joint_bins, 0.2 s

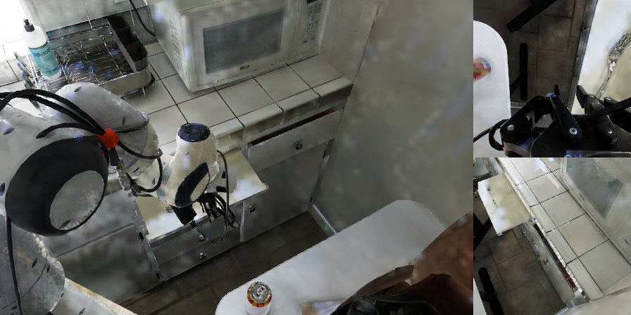R joints 0 3 -6 -154 -4 158 28, 416 -44 164, 2 -2 -100, 52 86 0, 35. Camera -29 -345 1077, 57 27 -78, 43 -90 0

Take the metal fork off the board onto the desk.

137 139 132 140 129 126 150 104
